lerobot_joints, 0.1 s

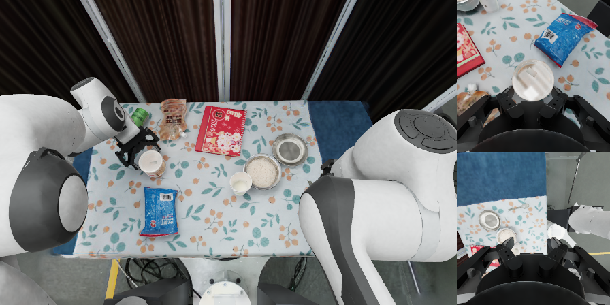R joints 1 -40 0 -154 1 111 46, 320 -240 302, -5 1 -100, -100 0 5, 85. L joints 0 29 9 -117 -25 124 112, 504 277 44, -28 -32 -91, -76 65 0, 85. Camera 188 -23 878, 39 1 -92, 5 -100 1
{"right_j1.pos": 0.7, "right_j2.pos": -40.1, "right_j3.pos": 0.5, "right_j4.pos": -154.3, "right_j5.pos": 1.0, "right_j6.pos": 111.5, "right_j7.pos": 45.9, "right_grip.pos": 100, "left_j1.pos": 0.1, "left_j2.pos": 29.4, "left_j3.pos": 8.7, "left_j4.pos": -117.3, "left_j5.pos": -24.5, "left_j6.pos": 124.0, "left_j7.pos": 112.3, "left_grip.pos": 100}

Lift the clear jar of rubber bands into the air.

{"right_j1.pos": 0.7, "right_j2.pos": -40.1, "right_j3.pos": 0.5, "right_j4.pos": -154.3, "right_j5.pos": 1.0, "right_j6.pos": 111.5, "right_j7.pos": 45.9, "right_grip.pos": 100, "left_j1.pos": 0.0, "left_j2.pos": 30.0, "left_j3.pos": 8.4, "left_j4.pos": -118.1, "left_j5.pos": -24.9, "left_j6.pos": 125.6, "left_j7.pos": 112.5, "left_grip.pos": 100}
